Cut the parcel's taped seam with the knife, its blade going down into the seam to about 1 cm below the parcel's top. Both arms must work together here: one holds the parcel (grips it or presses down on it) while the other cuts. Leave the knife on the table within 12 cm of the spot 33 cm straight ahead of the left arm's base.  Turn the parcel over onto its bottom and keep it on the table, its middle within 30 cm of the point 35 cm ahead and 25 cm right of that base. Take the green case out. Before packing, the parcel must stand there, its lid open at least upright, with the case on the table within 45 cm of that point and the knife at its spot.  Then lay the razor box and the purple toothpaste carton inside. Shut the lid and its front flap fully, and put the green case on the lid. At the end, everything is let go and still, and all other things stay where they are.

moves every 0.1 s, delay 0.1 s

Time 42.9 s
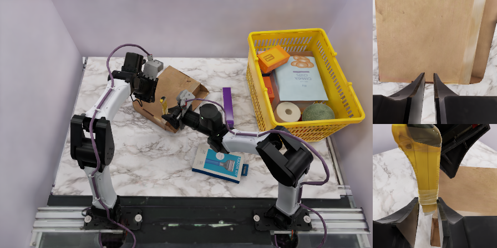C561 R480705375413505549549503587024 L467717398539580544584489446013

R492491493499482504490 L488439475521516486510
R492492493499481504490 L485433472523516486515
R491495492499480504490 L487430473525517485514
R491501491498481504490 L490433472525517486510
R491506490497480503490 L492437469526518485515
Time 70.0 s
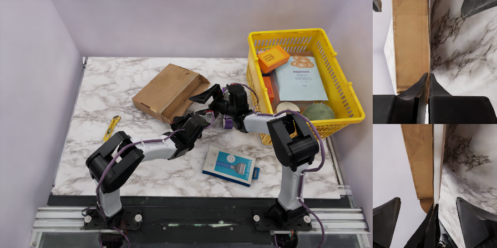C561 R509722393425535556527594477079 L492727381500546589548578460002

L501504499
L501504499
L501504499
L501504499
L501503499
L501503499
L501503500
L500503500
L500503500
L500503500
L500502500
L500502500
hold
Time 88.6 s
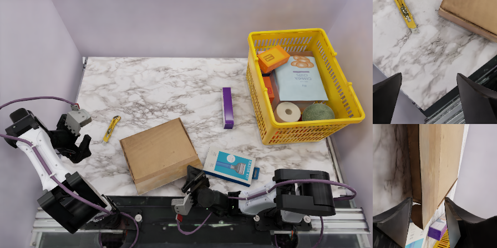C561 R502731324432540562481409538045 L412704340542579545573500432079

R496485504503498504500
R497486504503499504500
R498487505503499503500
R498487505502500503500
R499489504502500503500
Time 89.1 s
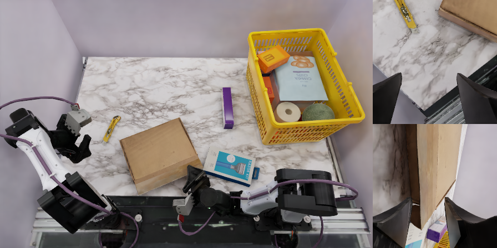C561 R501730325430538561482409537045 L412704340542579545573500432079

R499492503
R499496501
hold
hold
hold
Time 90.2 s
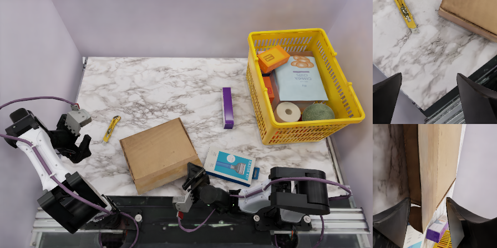C561 R501731327431537562483408536044 L412704340542579545573500432079

R497493504500503501461
R498497504500503500488
R498498503500503500495
R499500503500503499500
R499500503500503499500
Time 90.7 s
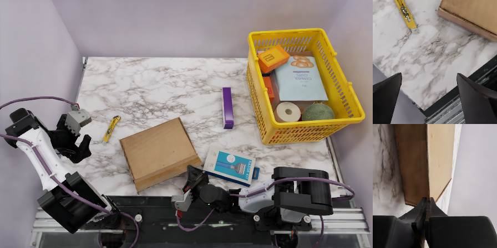C561 R500728328431535563485408536002 L412704340542579545573500432079

R500500503
R501485502499502499498
R502470500
R502456502498502499498
R502449503497501499498
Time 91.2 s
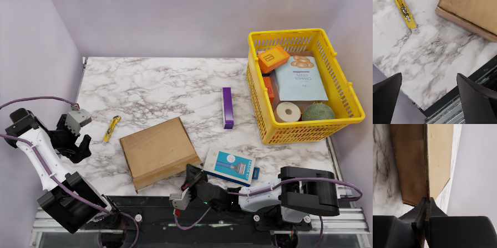C561 R499723328432536564486408537002 L412704340542579545573500432079

R501455507496501497498
R501462508495500495498
R498467511494499494498
R496468513494497495498
R493468516494496496498
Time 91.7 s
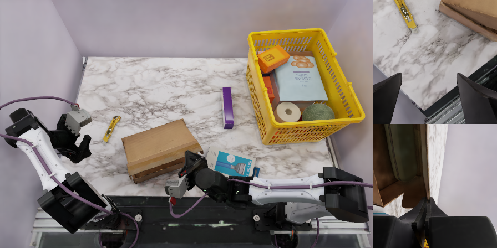C561 R499702333435537566487409539002 L412704340542579545573500432079

R491467518494496497498
R488468521494495497498
R485469523495495497498
R481477523495494497498
R480485521495493497498
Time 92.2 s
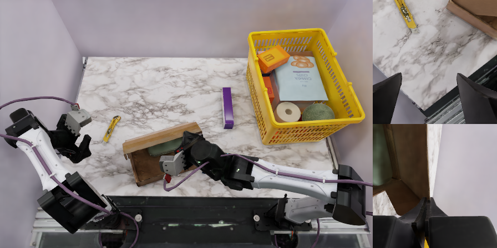C561 R497687344437542566487411544002 L412704340542579545573500432079

R481490518496492497498
R483492514497493498498
R484493510498493499498
R486496505499493500498
R487496504499493500498
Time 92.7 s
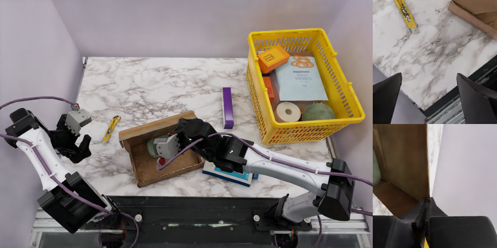C561 R494683353438547563485414548002 L412704340542579545573500432080

R487496504500494500498
R486495505500494500498
R486495506500494501498
R487495506500494501498
R487495506500495501498
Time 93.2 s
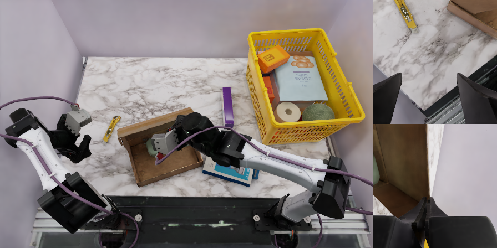C561 R493682355438548562483415550002 L412704340542579545573500432080

R488495504500495501498
R489496502501495501498
R490497500501495501498
R490497499501495502498
R490497499501495502498
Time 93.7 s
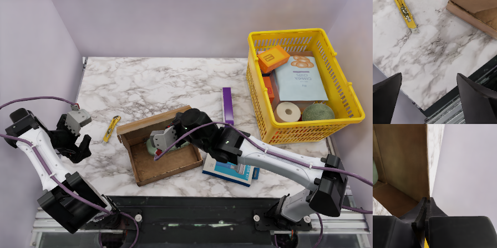C561 R492682357438549561483415550002 L412704340542579545573500432080

R490497499501495502498
R491497499501495501498
R492497499501496501498
R494497498501497501498
R496497499
R498497499
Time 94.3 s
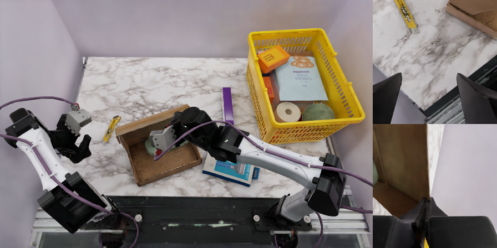C561 R490682358436549560481415549002 L412704340542579545573500432080

R499498499
R499498499
R499498500
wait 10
L513498492503498502500
L525495485506495504500
L526495484506495504500
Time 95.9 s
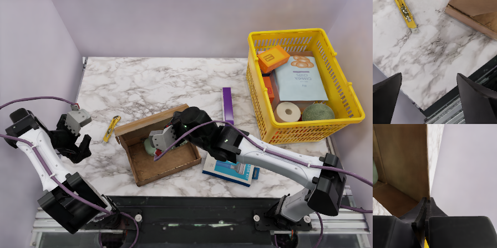C561 R490681358436548560481415549002 L413704339541579546574501432080

L531493481507495504493
L529497481506494503493
L525505483503495501495
L527504481504494502485
L528503481506494502485
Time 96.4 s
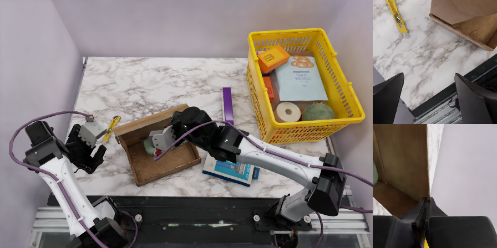C561 R490681358435548560481415548002 L425700331534575556576513436072

L523506484504494501489
L522509485503494501484
L519513488502493500485
L518520490500493500474
L515521492500493499484
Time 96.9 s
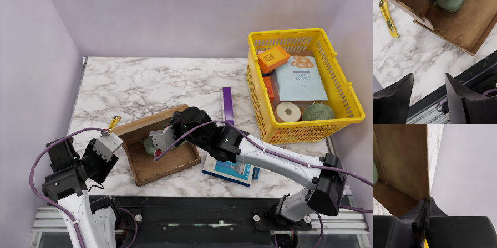C561 R490681358435548560481415548002 L437701323532572562576519438043

L509518496501490500474
L506518500501489499484
L504519503501489499474
L504519504501489498484
L503519507502488498492
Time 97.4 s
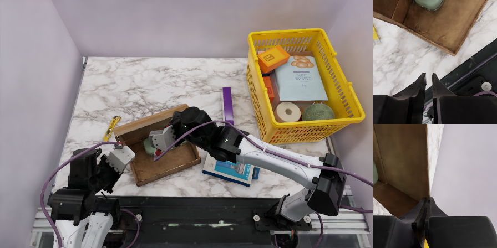C561 R490681358435548559481415548002 L445707317535571561575518436004

L505519509502489498500
L508521514501489498500
L509522519501488499500
L509519524501488499500
L509516527502489500500
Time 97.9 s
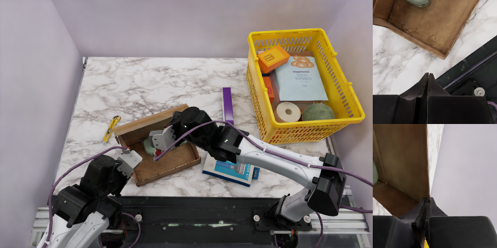C561 R490681358435548559481415549002 L450716315535574558576514437000

L515508528503490499500
L522503527505493499500
L529504526506495499500
L531507527506494498500
L527512526506492498500
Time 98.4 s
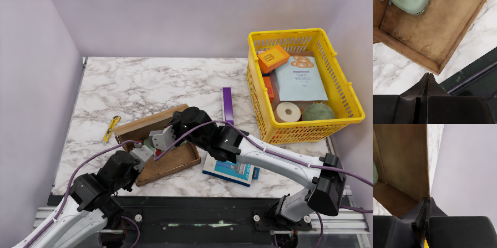C561 R490681358435548559481415549002 L457720320532576556577513438000

L523515524507492498500
L517517520507493497500
L513518517508494497500
L510519515507495497500
L508521514507496498500
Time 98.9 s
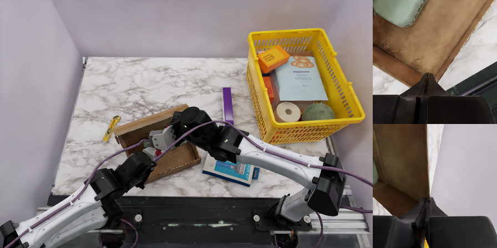C561 R490681358435548559481415549002 L464728323530577557579513440000

L508522513506496498500
L508522513506496498500
R497501514500499500498 L507514512506497498500
R493502528499498500498 L505508510506497498500
R493502531 L503505506504498499500
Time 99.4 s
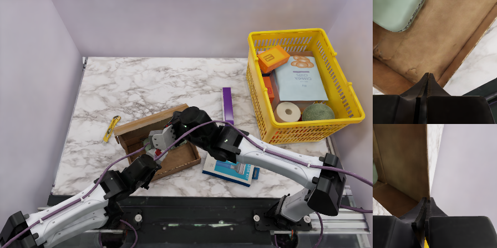C561 R489681358435548559482415549002 L466735326529575559581514443000

R491504539 L501504505504498499500
R491504540499498499498 L500504505503498500500
R492504535 L499505504
R492507534499498498498 L499504503
R493509531499498497498 L498504501
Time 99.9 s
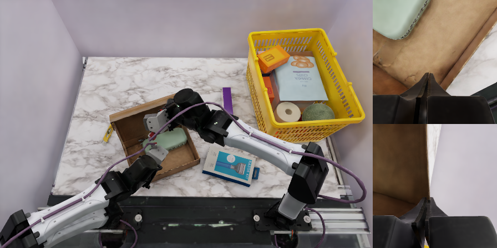C561 R484682372434548558482415550002 L467735327530573561581514444000

R492511533498498497498 L497504500
R492512534498499497498 L497503499
R495513531498499497498 L498502499
R496514528498499497498 L498502498
R499512521 L498501499
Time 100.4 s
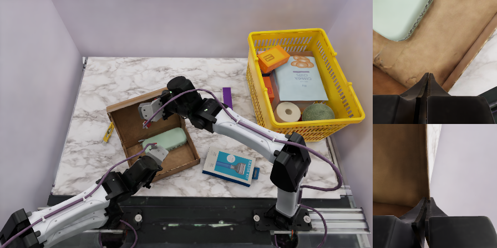C561 R479685382434550556481417552002 L467736327529572563582515445000

R502509515 L498501499
R505506509499499498538 L499501499
R506505507499499498538 L499501498
R506506507499499498532
R506510505499499497500
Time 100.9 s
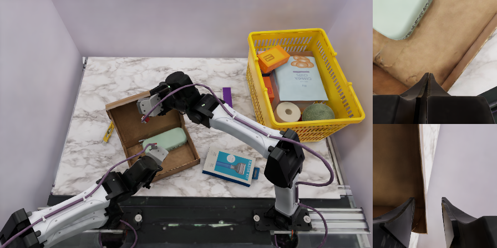C561 R478685386433549556482416551038 L467736327529573562582515445000

R506513503498499496500
R505513502498499496500
R504513501498499496500
R507507488498500496500
R511500476498500496500
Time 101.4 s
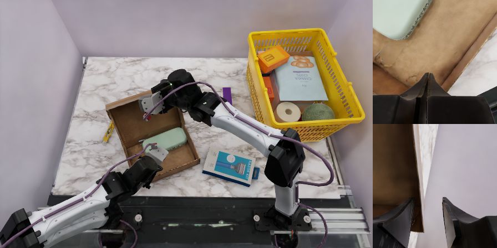C561 R479684388433549556482416551039 L467736327529573562582515445000

R516493466498500497500
R520482459
R520467455 L499486502
R520463456502502502500 L498472505
R529479459498505500500 L498463507
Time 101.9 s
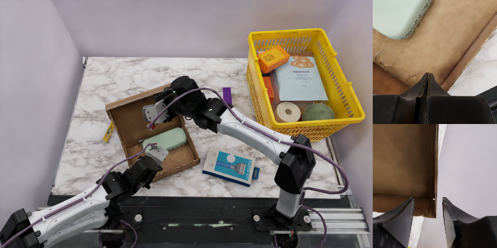C561 R482682377433552553477418552039 L466736327528574561582515444000

R537496462493508498500 L501456512502501498500
R543509464489511497500 L502457512503501497500
R545516467486512497500 L509459513502505497500
R546519468485513497500 L517458514500509497500
R546521469485513497500 L524456516499513496500
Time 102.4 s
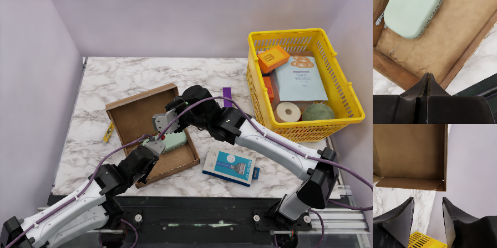C561 R493680365436556553480422559039 L465724328528576558581514443000

R547524470484514497507 L525465520498515497514
R547526471484514497507 L523474522498517497512
R548526472484515497505 L522481524497518498510
R548527474484515497506 L522485525498519498523
R550528476483516496506 L523485527499520497523
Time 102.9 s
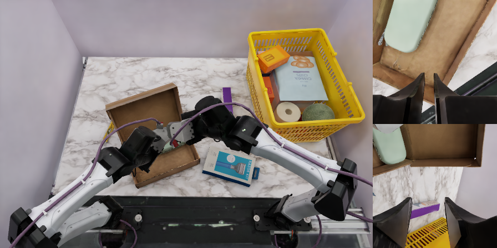C561 R507687355443566549485434573046 L471717333535582546572509431014

R550529476483516496500 L523487528500521496517
R550530476483516496505 L522489530500521496524
R549532474483515496505 L522491532501521496523
R547531473483514497500 L521492532501521496517
R546531472483514497506 L519497536501521497525
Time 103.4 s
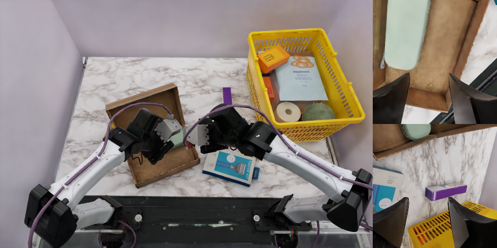C561 R522696348453576545496447585055 L476718341542586531556502417056

R545531471482513497506 L516501539501520497524
R543531471482513497500 L514505541501520498517
R543532470482513496505 L511501531502515497500
R543533470482513496505 L510495522504511496500
R542532469482512496500 L509489513506507495500
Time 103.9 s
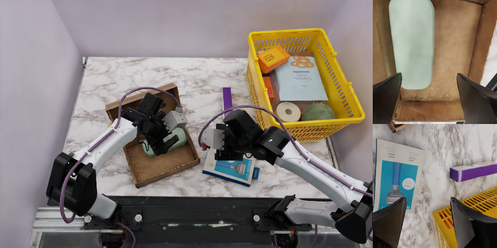C561 R537705341461584537507462592063 L478723350544588516540497409080

R543532470482513496500 L508487512506505495500
R542533469481512496500 L508487513506503495500
R540533469482512496500 L507487513506502495500
R540534470481511496500 L506489512505501496500
R538534471481511497500 L504493509504501497500
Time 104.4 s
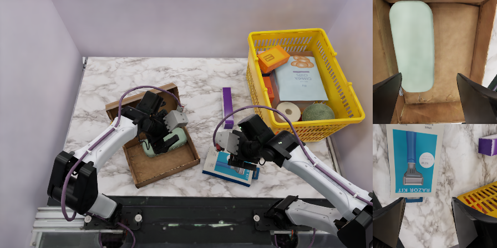C561 R551715334468591528521478595065 L480721351547587516536497407080

R531528475484509497500 L504495507503500498500
R526527477485506497500 L503497505
R521524479487503498500 L502498503
R518522481488502498500
R517522483489502497500
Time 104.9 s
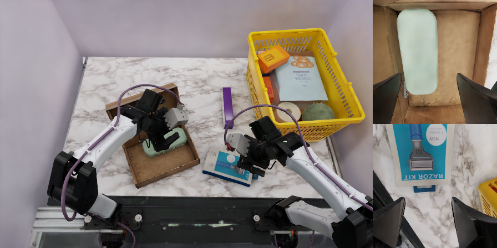C561 R561723330472594518533491594065 L481720353549585518535499406080

R513520485490500497500
R511519486490500498500
R509516487491499498500
R507515488493499499500
R504515488495498499500
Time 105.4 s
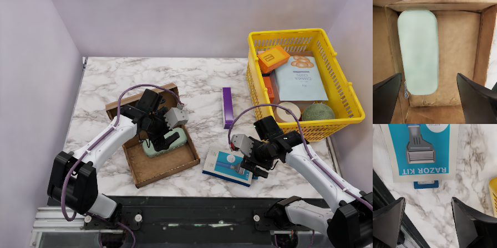C561 R565728329474596512535498593065 L481720354549585518535500406080

R503516488495499499500
R502516489496499499500
R502513490496499499500
R502511490496499499500
R502508490496499499500
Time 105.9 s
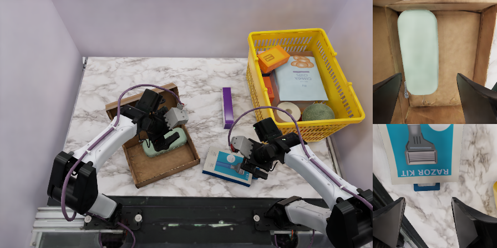C561 R565731329474596511535499594065 L481720354549585518535500406080

R503507489496499499500
R503507488496499499500
R503507488496499499500
R503506490496500499500
R501503493
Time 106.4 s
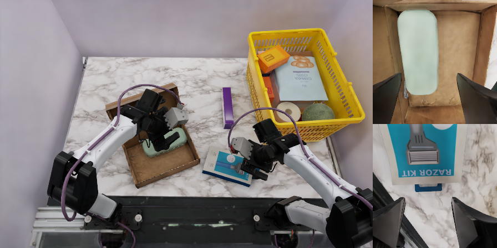C561 R565732328474596510535500594065 L481720354549585518536499407080

R501501495
R501501496
R501500496
R501500497
hold
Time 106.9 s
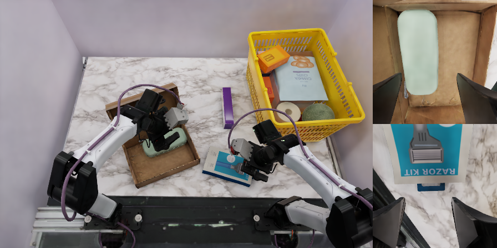C561 R566733326474596508535501594065 L481720354549585518536499407080

hold
hold
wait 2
L500507504506500505500
L500514509512499510500
L500520513518498514500
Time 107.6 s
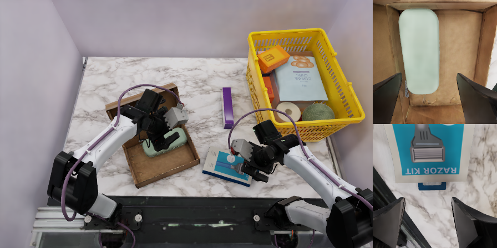C561 R566733326474596508535502594065 L481720354547586520536502407080

L499526514520497516500
L496521514516496512500
L495513514512496507500
L495509512508496502500
L495512507505497501500
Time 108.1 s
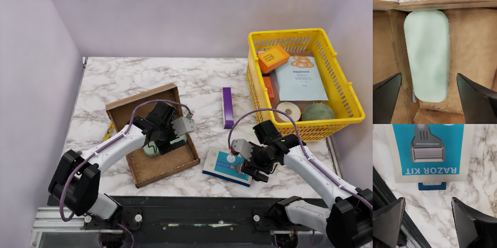C561 R566733326474596508535502594065 L482727357536587534533522408080

L496518502502498501500
L496521501
L497524501
L497528500
L497531500
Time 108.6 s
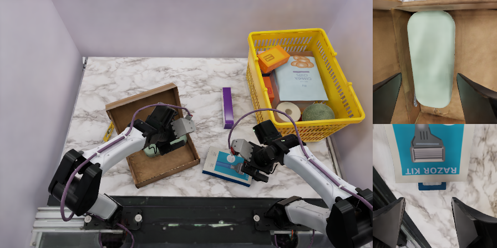C561 R566733326474596508535502594065 L482730358536585538534525410080

L497533500
L497526500
L498519500
L499515498496499499500
L499516495492499497500
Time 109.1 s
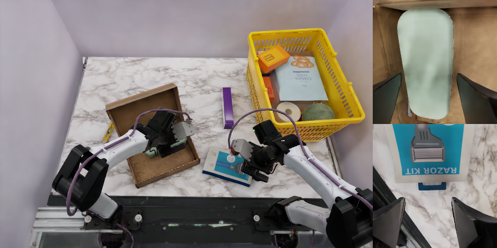C561 R566733326474596508535502594065 L482736358536586538534525410080

L499519492487499496500
L499518492484499494500
L501516492481499493500
L502517488478500492500
L502515486482501493475
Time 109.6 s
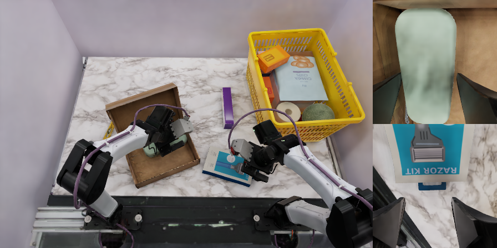C561 R566733326474596508535502594065 L481739359539587530538515408080

L502512485486501495475
L502508486491502497481
L502508487492502498483
L501508488492501498483
L501508488492501498483
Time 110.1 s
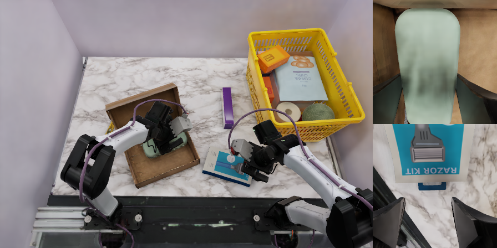C561 R566733326474596508535502594065 L482740358542588523538506408072

L496501488493501499490
L492494487494501499490
L491478487495501500490
L490463489497501501490
L490449492
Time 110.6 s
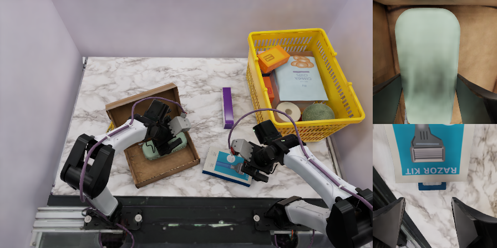C561 R566733326474596508535502594065 L481739355543589516538498407072

L492438500504501500490
L496435488505498501490
L497437471503496503490
L486443456501496505490
L474447450501495506490
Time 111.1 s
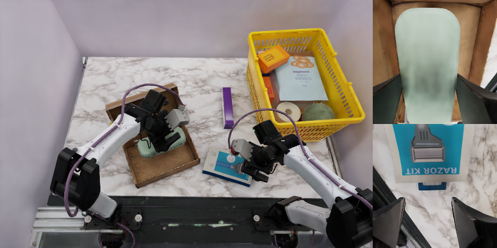C561 R566733326474596508535502594065 L480720349544589514538496408072

L460459460501495506490
L452471468502495506490
L450479476502497505490
L463487485503499505490
L464490485503502504490
